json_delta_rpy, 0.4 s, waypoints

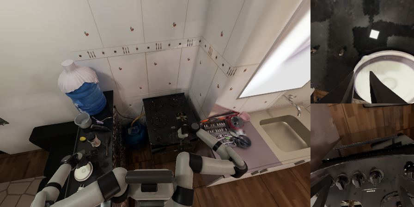R 312 -204 174, 1 -5 -100, 6 100 -5, 89. L 185 472 181, 9 3 -100, -91 -39 -9, 20. Camera -104 -34 1159, 63 1 -77, -2 -100 -3

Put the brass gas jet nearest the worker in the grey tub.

{"right": {"position": {"x": -0.9, "y": 3.2, "z": 0.0}, "rotation": {"roll": 0.1, "pitch": 0.0, "yaw": 0.0}}, "left": {"position": {"x": 27.0, "y": -0.7, "z": 5.8}, "rotation": {"roll": -1.3, "pitch": 2.9, "yaw": 0.3}, "grip": 0.24}}
